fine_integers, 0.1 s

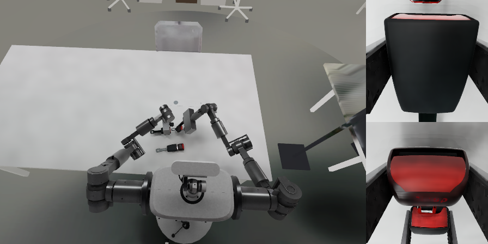R 531 75 46, -6 50 -87, -99 -14 -1, 50. L 515 175 41, 0 0 -100, -99 -15 0, 50. Camera -109 40 1359, 47 1 -88, 5 -100 1
53060,7481,4637,-20693,17937,5415,5044,51459,17497,4100,23788,-20493,57,5000

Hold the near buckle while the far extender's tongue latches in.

52946,8245,4569,-20700,17934,5386,3901,51467,17504,4083,23787,-20494,56,4230
